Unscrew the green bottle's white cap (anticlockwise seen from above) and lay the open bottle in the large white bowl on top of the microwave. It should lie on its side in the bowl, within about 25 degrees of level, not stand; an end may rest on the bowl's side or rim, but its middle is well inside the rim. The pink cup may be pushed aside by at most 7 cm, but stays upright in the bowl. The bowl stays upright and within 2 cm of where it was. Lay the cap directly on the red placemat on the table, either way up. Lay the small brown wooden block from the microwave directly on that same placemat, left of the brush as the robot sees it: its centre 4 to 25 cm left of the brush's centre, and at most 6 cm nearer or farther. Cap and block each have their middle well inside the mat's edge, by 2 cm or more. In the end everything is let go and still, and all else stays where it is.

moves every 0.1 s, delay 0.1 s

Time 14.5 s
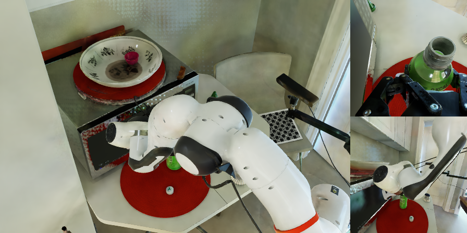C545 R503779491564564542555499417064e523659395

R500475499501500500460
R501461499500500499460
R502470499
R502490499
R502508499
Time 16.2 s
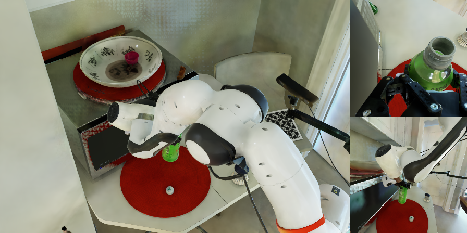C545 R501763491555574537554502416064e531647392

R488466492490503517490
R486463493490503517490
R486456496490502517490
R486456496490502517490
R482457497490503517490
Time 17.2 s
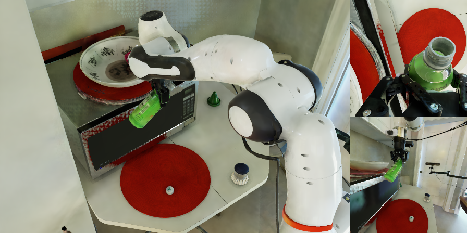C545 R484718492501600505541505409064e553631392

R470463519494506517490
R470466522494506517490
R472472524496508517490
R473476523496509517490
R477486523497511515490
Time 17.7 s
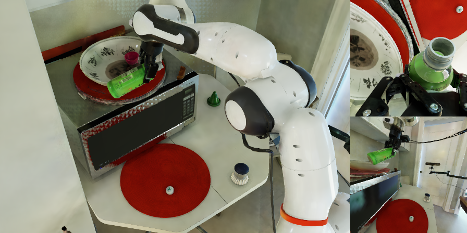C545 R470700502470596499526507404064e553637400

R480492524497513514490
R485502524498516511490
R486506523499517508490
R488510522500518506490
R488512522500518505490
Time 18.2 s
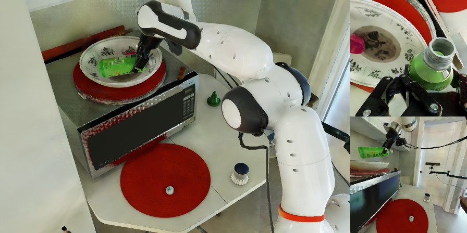C545 R462699515453588507497506400064e552642405

R492515522500518504490
R492516522500518503490
R492516522500519503490
R492517521500519503490
R493517521500519503490
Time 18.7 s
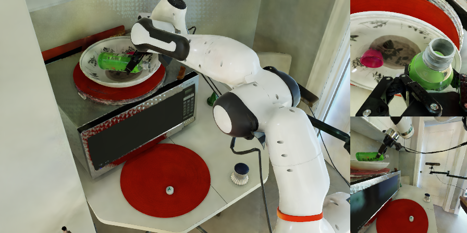C545 R457708526452585523463504407064e547647407

R493518520500518503490
R496510512500511502490
R497509510501509502490
R499508509500510503490
R497513510500511503490
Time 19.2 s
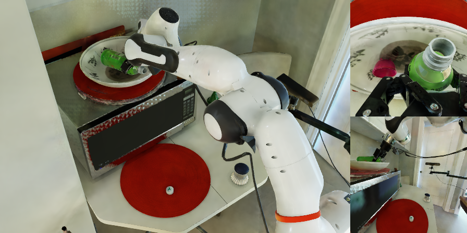C545 R455715534455583534441501419064e543652408

R497511506500507502490
R500505504
R501504501
R501507500
R499508499
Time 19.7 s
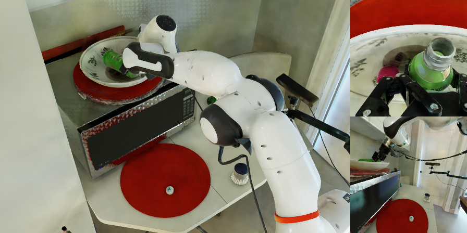C545 R454720536457582538434500425064e540655409

R499504500
R499503500
R500505500
R500505500500500500516
R500504499500500500516
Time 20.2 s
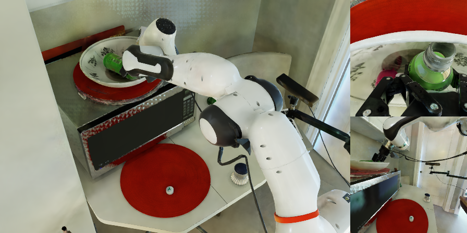C545 R454722536457582538434501425064e540655409

R501503499499500500516
R501501500500500500509
hold
hold
hold
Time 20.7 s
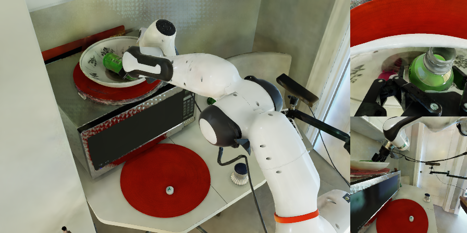C545 R454723536457582538434501425080e540655409

hold
R502493498
R503487497
R506475494
R508470492
R515473493498503500500
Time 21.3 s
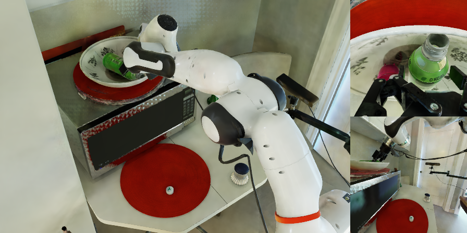C545 R455716535456581539434501425080e542652407

R520480495497507500500
R525488499497510499500
R525490499497511499500
R527493499496513499480
R529495500495515499480
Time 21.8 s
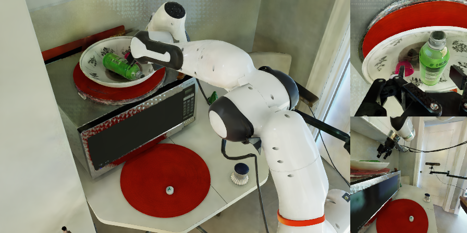C545 R466707534462583540424497435078e545643402

R528498501495516499484
R527499501495516499493
R528501502495516499500
R529501502495517499500
R528502503495517499500
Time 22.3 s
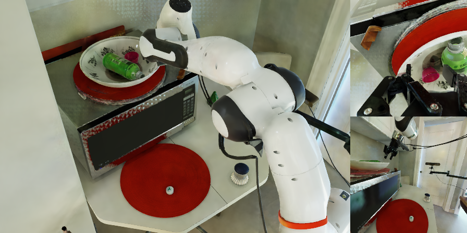C545 R481706535475587542408493461060e546640400

R528504503495517499500
R527505504495517499500
R527507505495517498500
R525509506496516498500
R522510507496514497500
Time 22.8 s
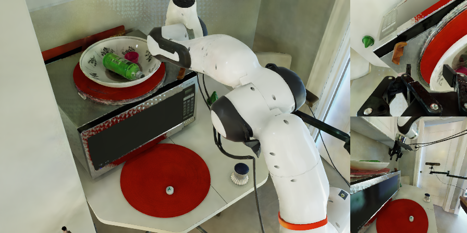C545 R496709537489592539401492491060e546640400

R514506505498509498500
R509506505498507498500
R508507504498508498500
R510510505498508497500
R505506505499505498500
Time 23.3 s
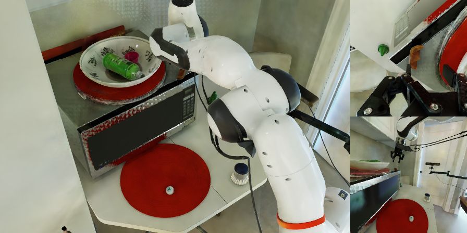C545 R503714539499593535400495508060e544644403

R503505503499504498500
R503504503499504498500
R502506504499504498500
R501507504500504498500
R502505504500503498500
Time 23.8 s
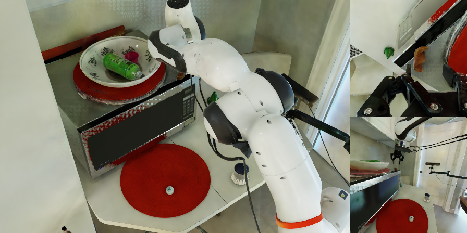C545 R505717541504594534401498515060e543648405

R501503502500502498500
hold
hold
hold
hold
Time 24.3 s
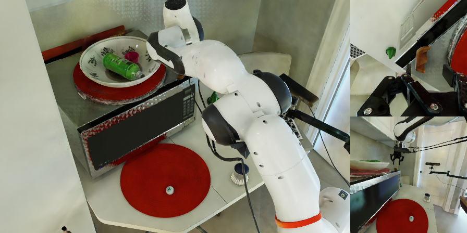C545 R505719542506594534402500518060e542650406

hold
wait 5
R501506504500501500486
R502512507500501500486
R502516509500501500490
R501515509
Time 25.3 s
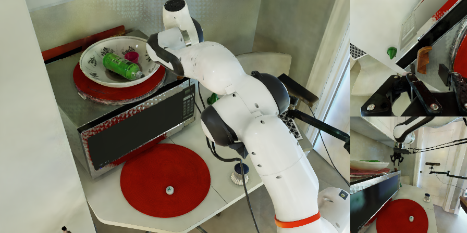C545 R506722543508594533402501519046e541652408

R501517509
R501523510
R501521509
R499513506
R498503502500500501460
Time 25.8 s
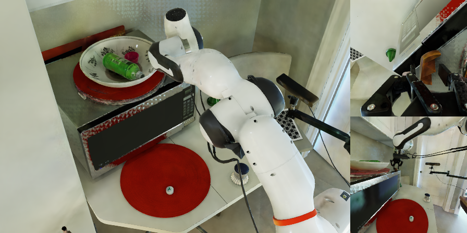C545 R507732547508594534402501520046e541659412

R499501501499500501460
R500502500499500501460
R499501501500500501467
R499500500500500501476
R499500500500500501476
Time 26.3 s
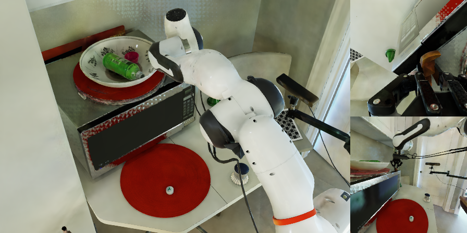C545 R507732548508594533402501520024e541659412

R499493499500500501476
R500486500
R510477484
R521473468
R527471456
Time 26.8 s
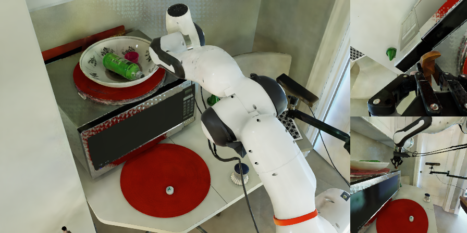C545 R509726545507594533402500520024e543655410

R526471456
R516486476
R506498493
R499505504
R499503503
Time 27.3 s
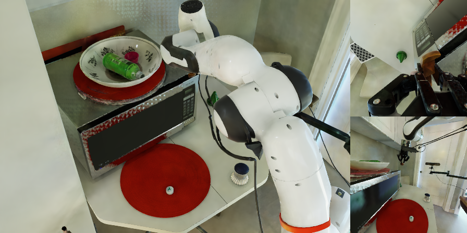C545 R517717532507594533402500520024e547636396

R501497500
R501497499
hold
R499502500
hold
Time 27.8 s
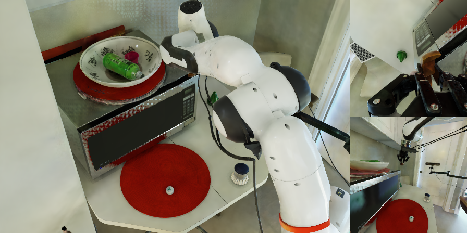C545 R517717532507594533402500520024e547637396

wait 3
R500502499e500500500
R501506498500502500490e500500500
R502513495500504499490e499500500
R503520492500506498490e499501500
R504526489500508498490e498501499
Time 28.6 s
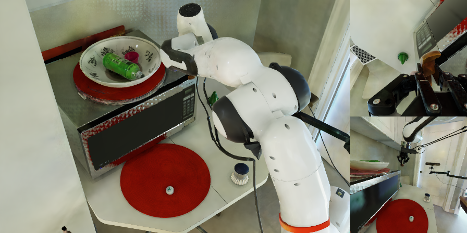C545 R518721531509594533403501524024e547637396

R504530487500509498490e498501499
R504534484500510498490e498501499
R503538481501511498490e498501499
R504540478501511498490e498500499
R504542474502511497490e498500499
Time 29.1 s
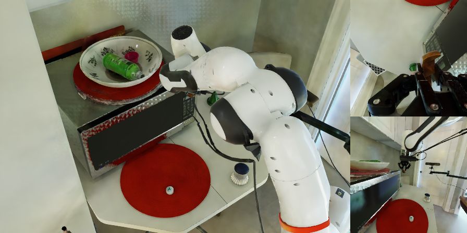C545 R520738522517594530409504541024e545638396

R502543471502511498490e498500498
R501544467502511498490e498500498
R501543464502510499490e498500498
R500542462502510499490e498499498
R499542458502509500490e499499498
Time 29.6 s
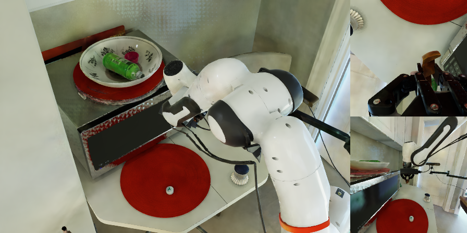C545 R521761505526593528419505559024e543638395

R500540456502508500490e499499498
R499538455502508501490e499499498
R499535453502507502490e499499497
R499532453501506502490e499499497
R500529453501506502490e499498497
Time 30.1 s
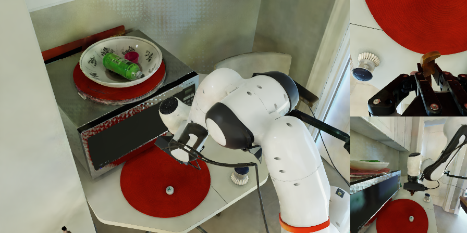C545 R520782482529592526429503570024e542638394

R500526455500506502490e499499498
R500522458500505502490e500499498
R501518462499504502490e500499498
R501514467499503502490e501498498
R501511473499503502490e501498499
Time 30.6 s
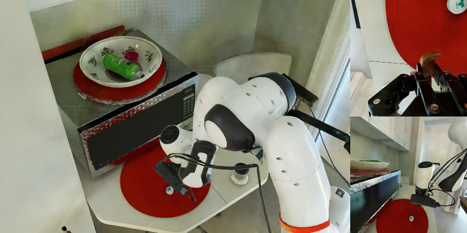C545 R521794460528593522436501577024e541638393

R501507480e501499499
R501504489e501499500
R500500497e501499500
hold
hold
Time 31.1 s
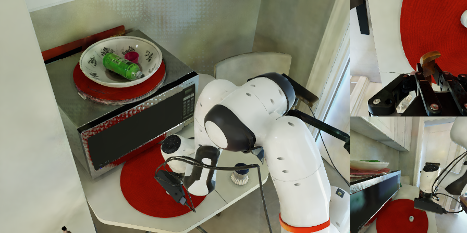C545 R521797453527594521437501578024e540639393

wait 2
R501510499
R501520499
R500524500
R499519503
R499508503
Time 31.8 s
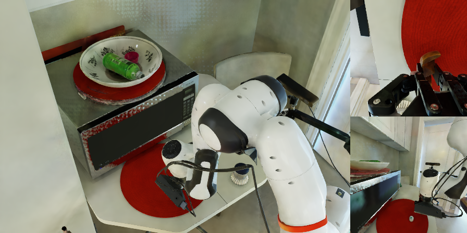C545 R521804453527594520437501578024e538643395

R499505501
R500504501501501500520
R500503501501500500520
R500501501500500500520
R500500501500500500512
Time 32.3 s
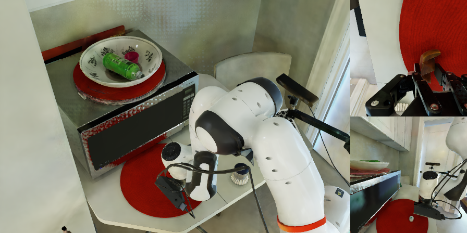C545 R521806453527594521438501578036e536644396

R499493500
R498487499
R496470496
R496460494
R495455493
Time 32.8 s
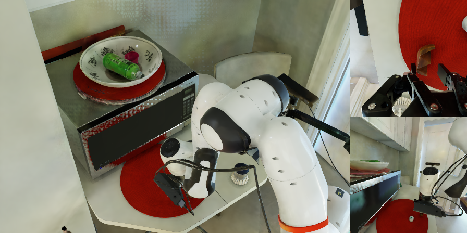C545 R520798453527594521438500578044e539640393

R496457494
R498478496
R500494498
R501506498
R500503500
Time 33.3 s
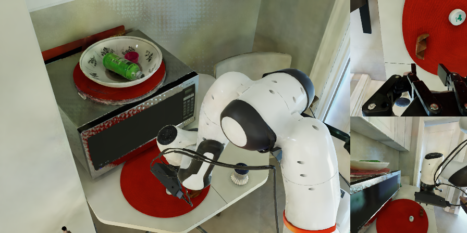C545 R518785451527594521438501578044e548630386

R499499501
hold
hold
hold
hold
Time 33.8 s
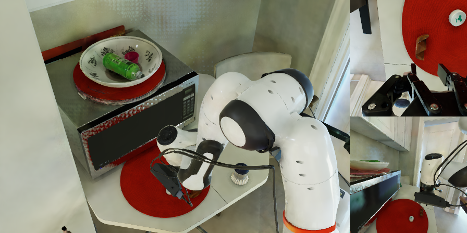C545 R518785451527594521438501578044e547630387

hold
hold
hold
hold
hold
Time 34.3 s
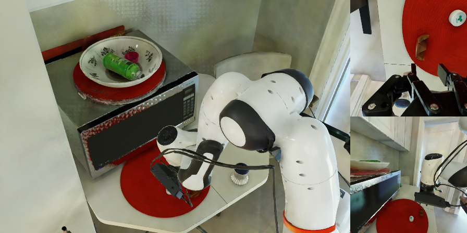C545 R518785451527594521438501578044e547630387

hold
hold
hold
hold
hold
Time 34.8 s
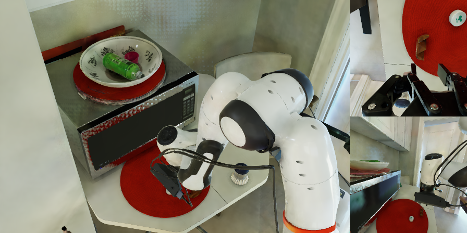C545 R518785451527594521438501578044e547630387

done
